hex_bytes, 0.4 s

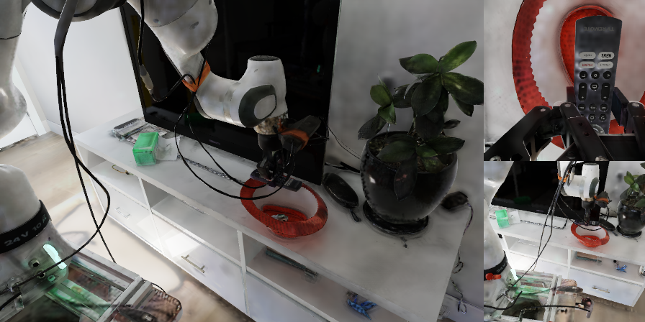R 54 531 722, 4 100 1, -56 3 -83, 38. Camera 685, -4 54 84, 100 8 0

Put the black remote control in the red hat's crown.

93780BA127ED8088E2FFF
